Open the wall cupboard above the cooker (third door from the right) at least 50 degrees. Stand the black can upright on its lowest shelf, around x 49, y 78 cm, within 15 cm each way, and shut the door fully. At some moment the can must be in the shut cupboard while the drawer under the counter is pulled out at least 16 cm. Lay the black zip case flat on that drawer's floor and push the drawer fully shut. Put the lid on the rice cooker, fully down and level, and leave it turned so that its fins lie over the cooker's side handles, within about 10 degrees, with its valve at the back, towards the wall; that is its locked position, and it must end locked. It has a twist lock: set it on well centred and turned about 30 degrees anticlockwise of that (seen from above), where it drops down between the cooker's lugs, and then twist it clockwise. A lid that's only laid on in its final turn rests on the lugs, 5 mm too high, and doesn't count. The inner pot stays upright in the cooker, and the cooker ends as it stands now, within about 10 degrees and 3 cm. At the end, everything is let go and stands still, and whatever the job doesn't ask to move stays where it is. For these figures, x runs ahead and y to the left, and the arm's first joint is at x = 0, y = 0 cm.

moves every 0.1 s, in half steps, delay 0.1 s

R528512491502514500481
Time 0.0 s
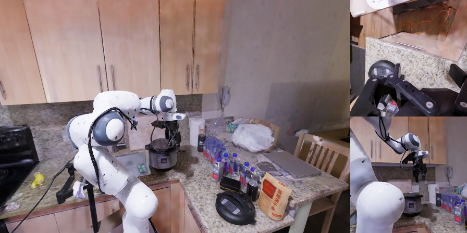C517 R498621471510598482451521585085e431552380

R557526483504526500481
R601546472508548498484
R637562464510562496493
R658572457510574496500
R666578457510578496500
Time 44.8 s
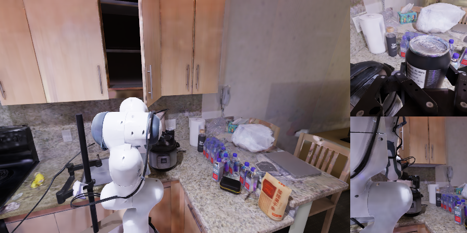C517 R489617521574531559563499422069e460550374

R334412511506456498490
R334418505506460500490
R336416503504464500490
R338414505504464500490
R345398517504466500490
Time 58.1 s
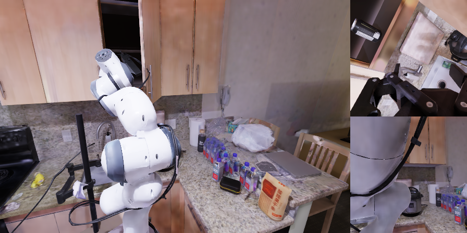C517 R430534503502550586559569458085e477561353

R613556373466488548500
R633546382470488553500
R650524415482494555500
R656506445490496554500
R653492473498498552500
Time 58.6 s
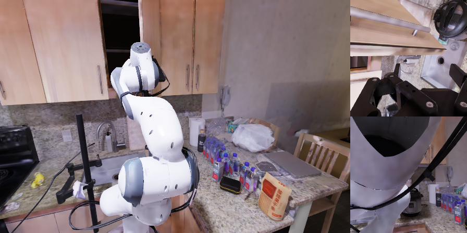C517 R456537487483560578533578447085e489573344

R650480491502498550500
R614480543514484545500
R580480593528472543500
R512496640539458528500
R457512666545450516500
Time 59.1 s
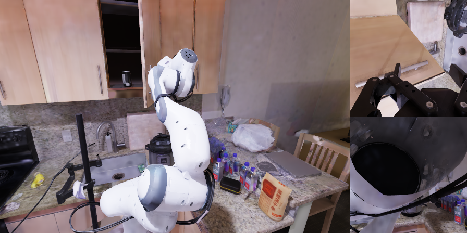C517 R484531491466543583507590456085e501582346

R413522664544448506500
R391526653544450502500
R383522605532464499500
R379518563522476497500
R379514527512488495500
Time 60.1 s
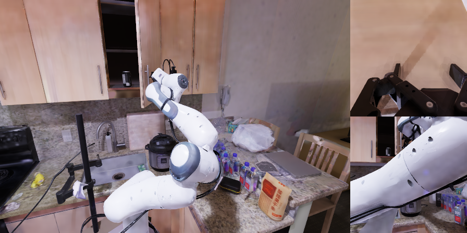C517 R453530524445513582505599488085e513577373

R331532571494524490500
R338532585494526490500
R350532599494528492500
R361530608494528492500
R375524622494530492500
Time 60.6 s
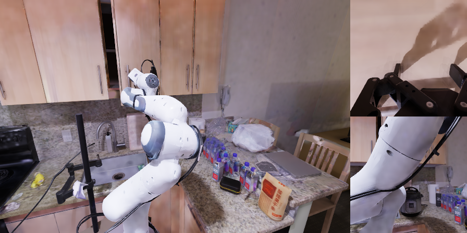C517 R426531536457515589504599486085e490558379

R382518631496528494500
R392514641496528494500
R400512649498528496500
R418510640498524496500
R434506629498520498500
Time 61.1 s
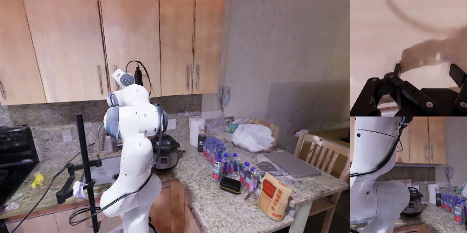C517 R407533557473517595504598483085e462548393

R451502606500516498500
R460494586500512498500
R469490563500510498500
R472488547498508498500
R477490529
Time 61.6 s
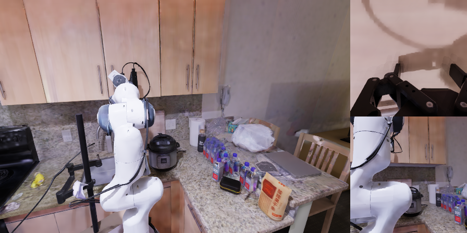C517 R402535572480517596502599483085e451549407

R481492515
R484494505
R500500500500500500500
R500500500
hold
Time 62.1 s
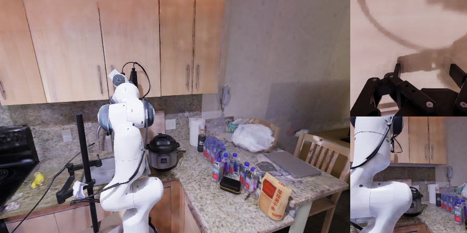C517 R403534574481517597501599483085e450549410

R494500498
R486500495
R482500495
R482500495
R482500495
R488502462500498496460
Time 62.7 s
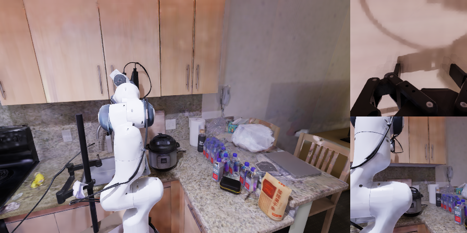C517 R404534575482516597499599483085e451549409

R497504432500498496460
R519524391496504500460
R544544356490508506465
R579580346481522519474
R603610349471532527483
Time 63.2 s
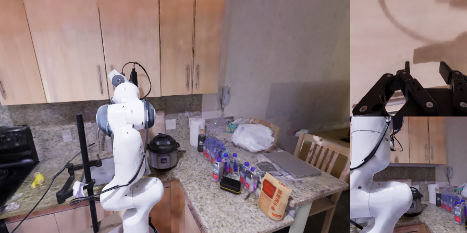C517 R405535565482517597498598483051e452548401

R618636359463540532491
R622650367459546532500
R624652368457548534500
R622650371458548536500
R623646372460548538500
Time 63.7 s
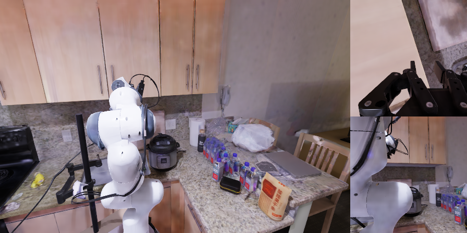C517 R424556546498535594474590466038e455549377

R623644374462548538500
R625644374462548538500
R623642376462548538500
R621640377462548538500
R619638377462548538500
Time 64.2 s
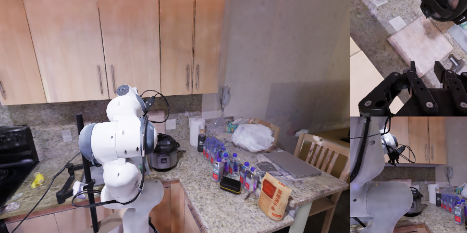C517 R446580528512558581444571457038e457553361

R615638379462548536500
R611638379462548536500
R605640377461548532500
R599640378459548530500
R591642374457550524500
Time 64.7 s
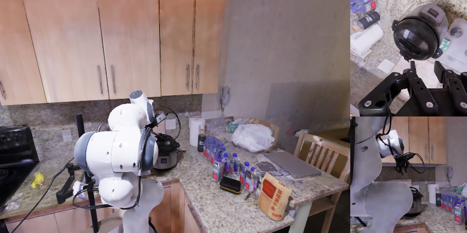C517 R467605510517578560420546462038e458558353

R583642374455550520500
R574644373453550514500
R568646371450550510500
R560648369446550504500
R554650371442550501500
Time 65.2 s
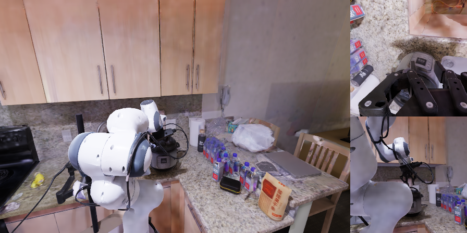C517 R483633488520594526406526479038e453557353

R548650372438550495500
R546650372436550491500
R549650374433548485500
R551650376433546481500
R558654397442538466500
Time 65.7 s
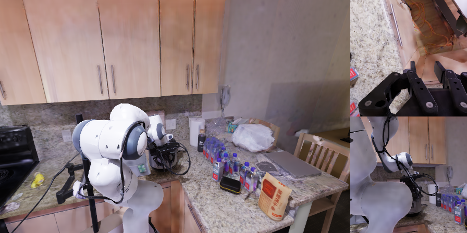C517 R489658468523597488403522495038e450552366

R564660417452530454500
R564648453467514443500
R559638485481502439500
R546608502492496448500
R536582508496494458500
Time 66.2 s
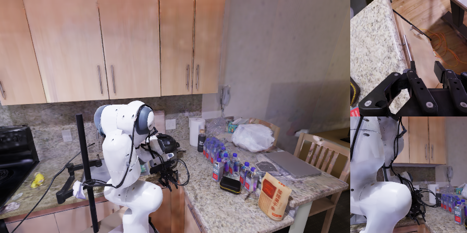C517 R500687457548579463414551498038e453548397

R526546509501498472500
R523518511501500482500
R518502509503502488500
R518492505504500492500
R518490501504500492500
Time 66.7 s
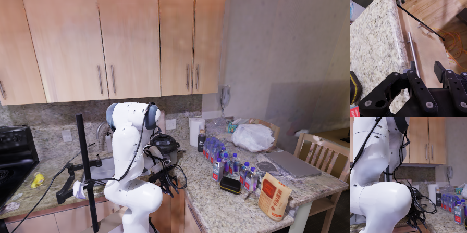C517 R501694458555575462419558496038e457549410

R516490497502500492500
R512492495502500492500
R508494496
R504494494
R502496492
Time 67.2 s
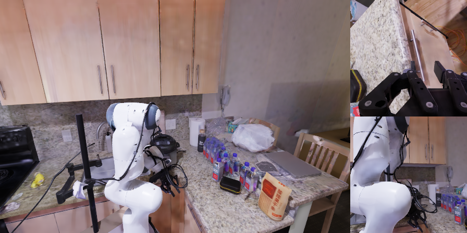C517 R503693459557574464420561497038e457549410

R502496492
R502496492
R500496494
R500498498
hold
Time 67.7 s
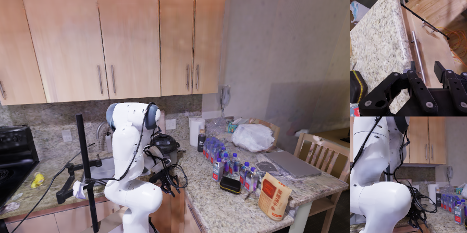C517 R503693458558573463421561497038e457549411

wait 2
R508518504500498490500
R516540507501494478500
R527580513500490460500
R531616519498488448500
R535646526495486438500
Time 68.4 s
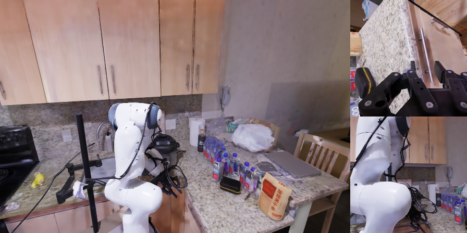C517 R507695458569564467431572495038e458553418

R536668536495486434500
R545668532496488444500
R555660520494492456500
R568632503495498472500
R576602493495500484500
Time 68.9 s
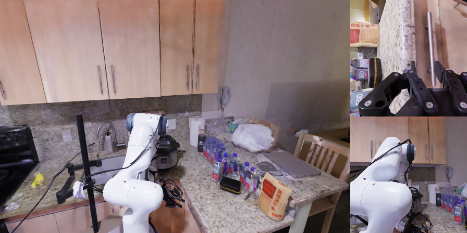C517 R514717462589537475459591490038e464574452

R574570491496502492500
R569550487498502494500
R559540485
R553538484
R539532486
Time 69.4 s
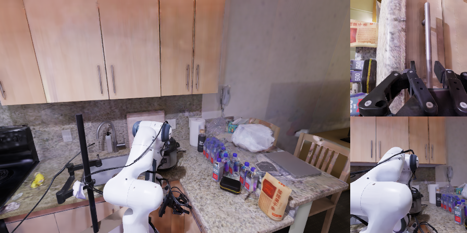C517 R526727460592531475465593489038e468587461

R530526489
R522520491
R516518491
R514518491
R512516491
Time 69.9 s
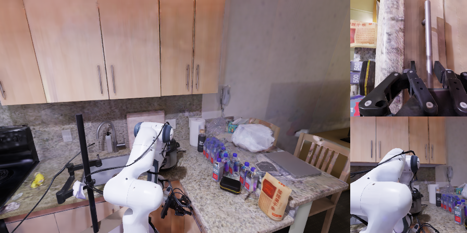C517 R529728460592531475466593490037e469589462

R508516494
R500512496
R498508500
R498504502
hold
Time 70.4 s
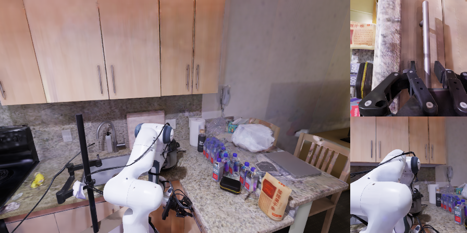C517 R530730459591531474465593489038e470590463

hold
hold
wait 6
R498498500498500502463
R498496500498500500463
R498496500500500500466
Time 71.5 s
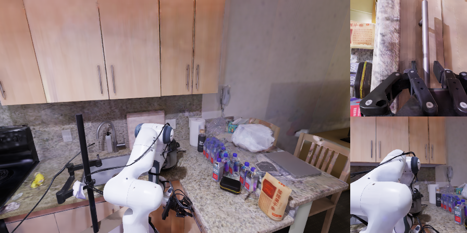C517 R530731459591532474464593488026e470591463

R498496500500500500475
R500496500500500500483
R500494500500500498488
R500494500500500498488
R500494500500500498488
R500494500
R500494500
R500494500
R500494500
R480494493496500510490
R459496486493500520490
R441496481489500532490
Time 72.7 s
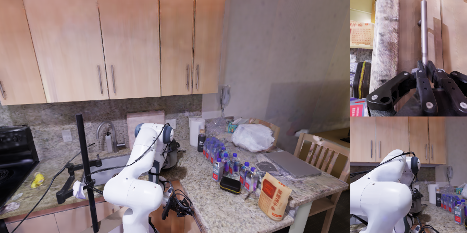C517 R529731459591533474463592488013e470589462

R427496475488500541490
R419496474488502547490
R417498472488502547490
R417498472486502549490
R417498472486502547490
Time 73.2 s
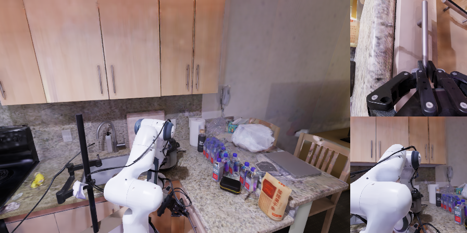C517 R520731456583548471446582481013e471582457

R415498472488502549490
R413498470488502547490
R411498470488502549490
R407498468488502549490
R402498466490502544490
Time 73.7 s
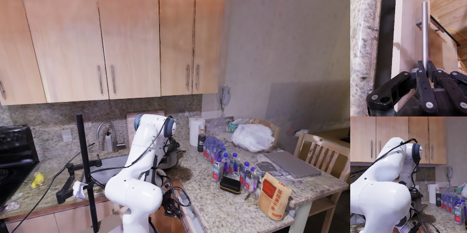C517 R507731451567566465426562475013e473573449

R398498464492500540490
R394498463495500528490
R392498463497500520490
R402498466498502510490
R413498468502502504490
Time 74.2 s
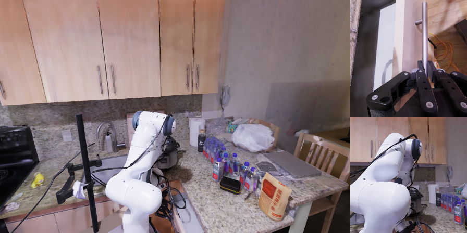C517 R492732447557573462418550472013e472569445

R439498477
R459498484
R475498489
R484498491
R488498493
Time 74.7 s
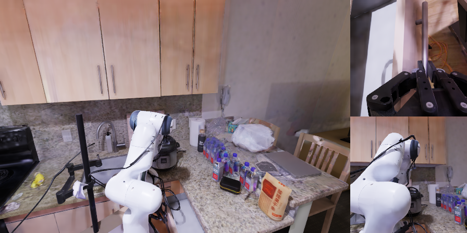C517 R485732445557573463418549472013e469569445

R488498493
R492498492
R494498494
R498498496
R502498496
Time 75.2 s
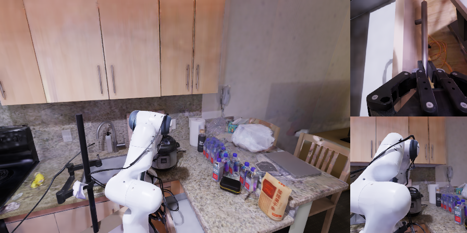C517 R484732444556574463417550473013e468569445

R504498498
R504498498
R504498498
R504498498
R504498498
R504498498
R504498498
R504498498
R504498498498500500514
R504498498498500500512
R504498498498500500512
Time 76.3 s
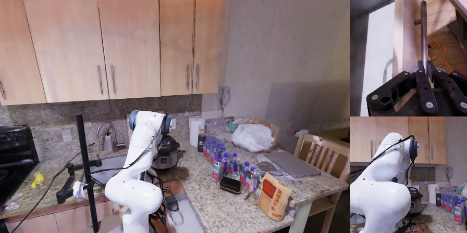C517 R483731444556574462417550474016e468568445

R504502508
R505506516
R503510516
R503510516
R503510516
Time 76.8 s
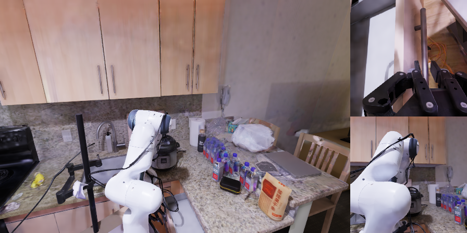C517 R484730442556574462417550475025e468567444

R503510514
R503510512
R502510508
R490494510
R481476515
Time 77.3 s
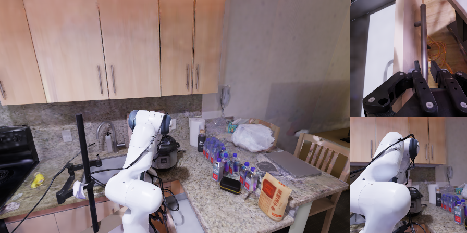C517 R484731444556574462417549474024e468567444

R463450524
R445426526
R466400536502510498500
R494384542504518498500
R560392539508530500500
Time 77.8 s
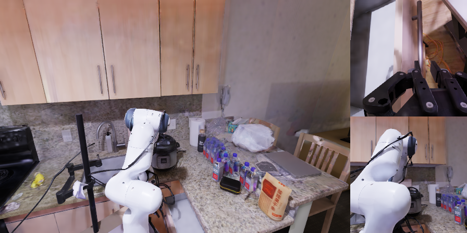C517 R478724451554574461416548475024e466564440

R611408531510540504500
R643426522510548506500
R655440517510552508500
R649448521512550509500
R639450530516546509500
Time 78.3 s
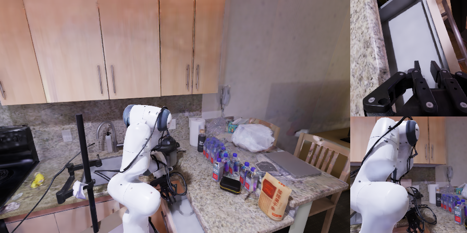C517 R505708460540578452412548503024e469556426

R634450538523540511500
R630450542527536511500
R630450548534528510500
R631450554538524510500
R631448558546516508500
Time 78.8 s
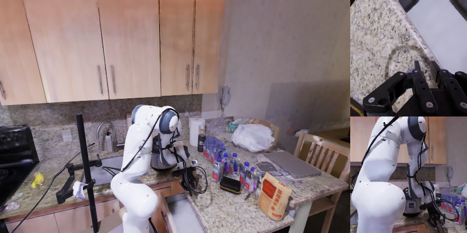C517 R532699466527585455413541527024e476556422

R631448560550512508500
R631446564556506506500
R631444564558504505500
R633444566560502503500
R633444568560500503500
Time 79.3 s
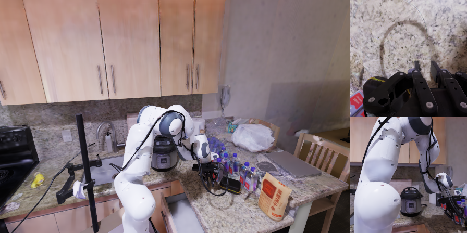C517 R564688475521597486414525545024e483556416

R635448572560500503500
R638452578560498503500
R628460578554498502500
R617466575550498502500
R587478568540500502500
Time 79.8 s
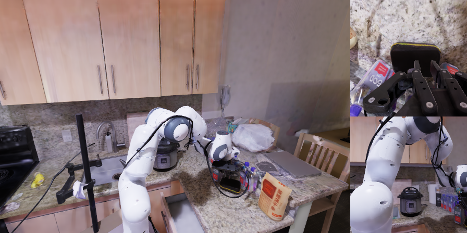C517 R589678482519597517414509550024e491559412

R565484561532500503500
R534494551520500501500
R512498544514500499500
R496500538510500500500
R490500534508500500500
